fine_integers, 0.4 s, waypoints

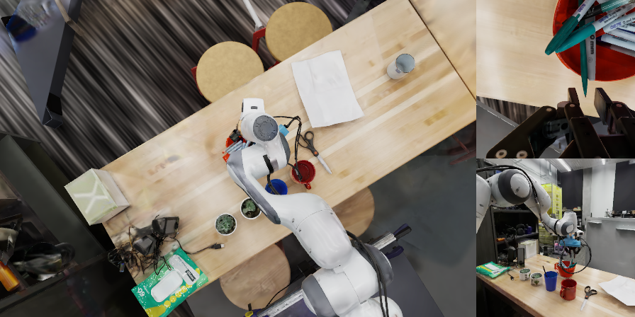R 730 -60 132, 26 3 -97, -19 98 -2, 25. Camera 544 82 1439, 7 -5 -100, -55 -83 0
73018,-5982,13194,-2789,28649,114,2462

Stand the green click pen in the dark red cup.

73612,-5535,12303,-3108,28640,491,2420
